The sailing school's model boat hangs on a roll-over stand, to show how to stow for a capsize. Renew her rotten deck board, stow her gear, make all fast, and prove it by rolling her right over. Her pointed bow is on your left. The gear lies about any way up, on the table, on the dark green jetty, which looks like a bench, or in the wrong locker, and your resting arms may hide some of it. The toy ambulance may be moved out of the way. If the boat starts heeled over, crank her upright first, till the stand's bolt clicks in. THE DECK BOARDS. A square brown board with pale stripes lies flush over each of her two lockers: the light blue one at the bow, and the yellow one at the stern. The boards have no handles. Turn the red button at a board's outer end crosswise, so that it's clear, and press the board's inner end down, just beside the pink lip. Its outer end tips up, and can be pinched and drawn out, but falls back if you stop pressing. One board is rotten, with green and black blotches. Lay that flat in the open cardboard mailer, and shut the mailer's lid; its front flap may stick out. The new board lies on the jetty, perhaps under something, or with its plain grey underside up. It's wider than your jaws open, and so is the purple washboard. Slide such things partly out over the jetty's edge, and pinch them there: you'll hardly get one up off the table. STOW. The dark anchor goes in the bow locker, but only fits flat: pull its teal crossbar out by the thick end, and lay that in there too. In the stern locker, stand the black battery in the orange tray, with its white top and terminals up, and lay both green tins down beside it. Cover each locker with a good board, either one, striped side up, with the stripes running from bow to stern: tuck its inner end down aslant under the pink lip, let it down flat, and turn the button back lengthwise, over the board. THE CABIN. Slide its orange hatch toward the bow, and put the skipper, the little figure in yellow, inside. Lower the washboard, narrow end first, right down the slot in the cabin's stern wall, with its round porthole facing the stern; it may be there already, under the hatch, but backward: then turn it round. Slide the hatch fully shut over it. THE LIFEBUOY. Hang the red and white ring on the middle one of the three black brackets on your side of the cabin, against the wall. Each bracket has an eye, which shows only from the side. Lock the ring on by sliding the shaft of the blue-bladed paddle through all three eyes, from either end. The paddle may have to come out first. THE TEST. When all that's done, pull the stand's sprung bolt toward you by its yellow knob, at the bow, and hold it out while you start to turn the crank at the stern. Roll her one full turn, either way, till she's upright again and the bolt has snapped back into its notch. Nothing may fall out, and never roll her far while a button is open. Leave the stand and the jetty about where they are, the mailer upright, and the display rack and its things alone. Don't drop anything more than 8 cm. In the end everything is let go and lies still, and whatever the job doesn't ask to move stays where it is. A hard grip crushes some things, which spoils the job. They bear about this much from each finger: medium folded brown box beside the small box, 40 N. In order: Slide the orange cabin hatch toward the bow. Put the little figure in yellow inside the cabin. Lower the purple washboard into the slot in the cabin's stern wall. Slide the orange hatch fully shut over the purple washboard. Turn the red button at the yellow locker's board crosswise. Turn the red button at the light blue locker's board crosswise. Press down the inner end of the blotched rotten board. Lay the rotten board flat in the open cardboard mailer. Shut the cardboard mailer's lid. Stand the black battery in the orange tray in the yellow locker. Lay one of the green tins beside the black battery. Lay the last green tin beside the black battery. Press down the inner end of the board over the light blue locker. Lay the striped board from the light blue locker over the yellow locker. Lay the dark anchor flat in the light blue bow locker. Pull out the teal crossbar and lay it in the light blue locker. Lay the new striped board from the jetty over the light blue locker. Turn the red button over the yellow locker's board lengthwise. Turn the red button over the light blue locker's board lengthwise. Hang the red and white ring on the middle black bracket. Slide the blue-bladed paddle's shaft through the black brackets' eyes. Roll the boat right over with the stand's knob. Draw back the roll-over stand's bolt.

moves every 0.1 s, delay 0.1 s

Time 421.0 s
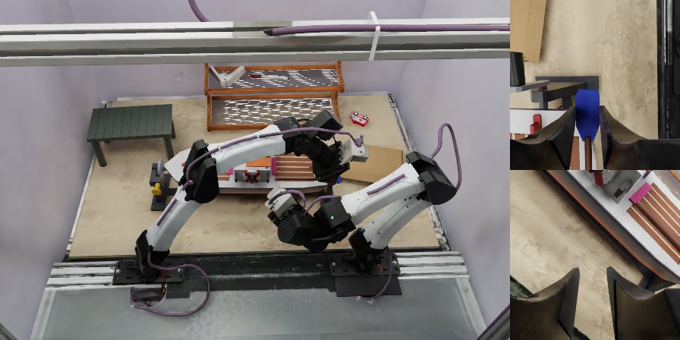C549 R516752439451530582570457558032 L558743461566574508498513401025

R499505494509495492500
R499507494509494491500
R499504495507496493500
R499503496506497495500
